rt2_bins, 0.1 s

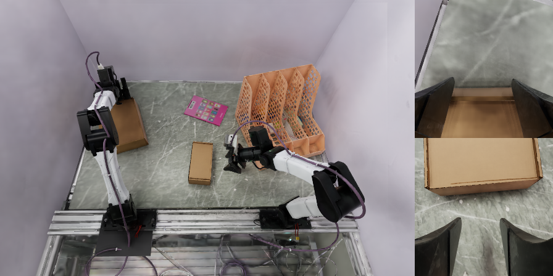R 226 -77 74, 13 83 -54, 99 -16 -1, 56. L 584 453 70, 72 25 -65, 32 -95 -2, 83. Camera -186 43 943, 52 -4 -85, -1 -100 4

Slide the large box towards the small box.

0 128 128 128 128 128 128 98 121 120 128 127 129 120 22
